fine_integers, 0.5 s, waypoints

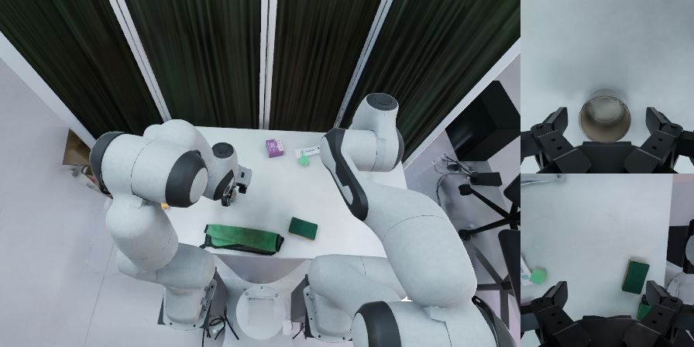R 329 -247 312, -2 -1 -100, -100 -1 2, 85. L 347 146 44, 0 0 -100, -99 13 0, 85. Camera -149 6 1141, 48 2 -88, 7 -100 2
32908,-24703,31155,22150,-21988,-29,8497,34652,14571,4381,-20669,23641,-68,8490

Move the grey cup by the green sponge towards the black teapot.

32907,-24703,31154,22150,-21988,-30,8497,34912,14903,3021,-20750,23603,-55,8100
